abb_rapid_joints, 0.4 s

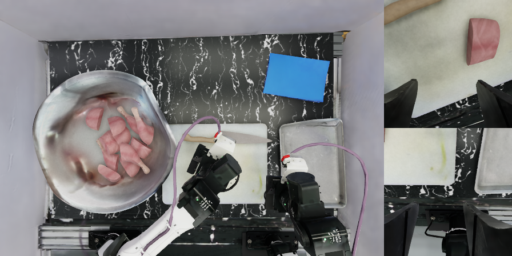R joints 10 82 75 -75 1 10, 235 -261 165, 15 0 -99, 1 -100 0, 60. L joints -49 129 126 -70 -3 -25, 306 -55 122, 22 -21 -95, -40 -91 11, 76. Camera 455 0 852, -2 1 -100, 0 -100 -1
T_ROB_R: MoveAbsJ [9.7,81.5,75.1,-75.1,0.6,9.9], vmax, fine, tool0;
T_ROB_R: g_MoveTo 59.8;
T_ROB_L: MoveAbsJ [-49.0,129.2,125.8,-70.0,-2.6,-24.9], vmax, fine, tool0;
T_ROB_L: g_MoveTo 76.2;

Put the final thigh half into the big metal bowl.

T_ROB_R: g_MoveTo 60.3;
T_ROB_L: MoveAbsJ [-53.8,135.8,132.2,-68.2,-4.9,-29.8], vmax, fine, tool0;
